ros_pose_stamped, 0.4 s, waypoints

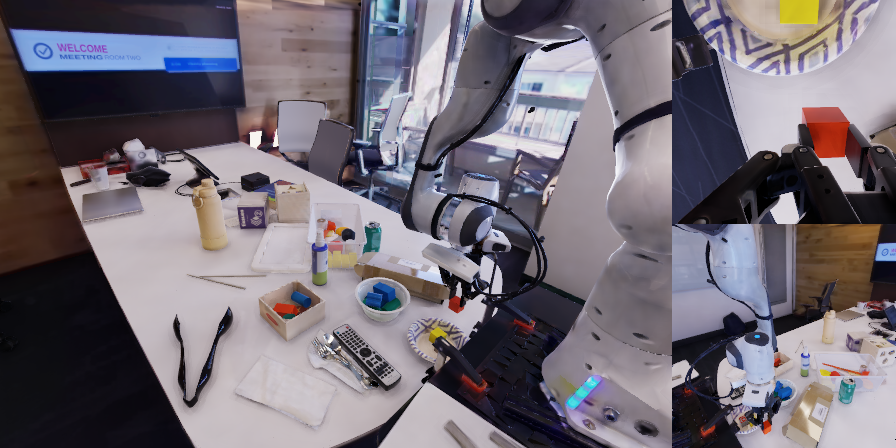R 310 -171 87, -2 -4 -100, 99 -10 -2, 29. Camera 33 536 657, 65 -61 -46, -67 -74 2
pose: {position: {x: 0.3098, y: -0.1714, z: 0.0866}, orientation: {x: 0.742, y: 0.670, z: -0.021, w: 0.008}}
gripper: {position: 0.0290}

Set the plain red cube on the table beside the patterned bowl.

pose: {position: {x: 0.3144, y: -0.1833, z: 0.0626}, orientation: {x: 0.742, y: 0.670, z: -0.021, w: 0.013}}
gripper: {position: 0.0000}
